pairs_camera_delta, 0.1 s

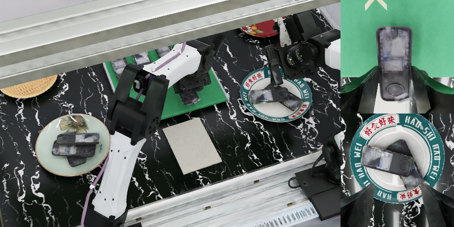R 308 -97 1430, -18 9 98, 94 -27 20, 64. L 42 -75 1461, -20 7 98, 94 -27 22, 47. Camera 1198, 0 -61 -80

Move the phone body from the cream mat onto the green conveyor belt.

R: position x=+0 y=+0 z=+0 grip=+1 | L: position x=-8 y=-24 z=+24 rotation rx=+0.3 ry=+0.1 rz=+0.4 grip=-45
